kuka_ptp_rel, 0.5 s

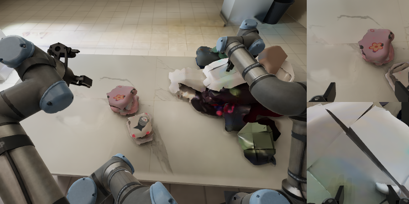R joints -83 -132 -53 -80 88 -69, 811 -391 196, 9 -3 -100, 96 -25 10, 65. L joints -44 -53 -110 -85 70 42, 375 412 428, 49 1 -87, -1 -100 -2, 88. Camera -74 68 905, 62 4 -79, 6 -100 -1

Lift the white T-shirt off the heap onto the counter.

R: PTP_REL {A1 1.61, A2 3.02, A3 -4.49, A4 2.01, A5 -0.02, A6 -0.55}
